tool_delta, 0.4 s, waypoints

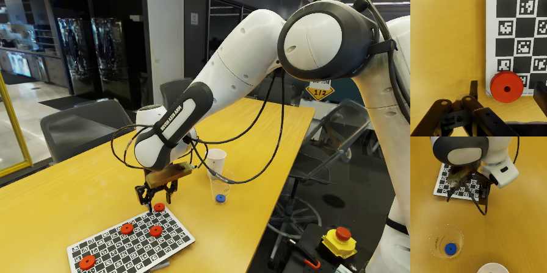R -134 538 573, 4 100 -5, -81 0 -59, 61. Camera 561, 2 43 90, 100 -4 0

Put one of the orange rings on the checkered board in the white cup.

R500500500500500500442
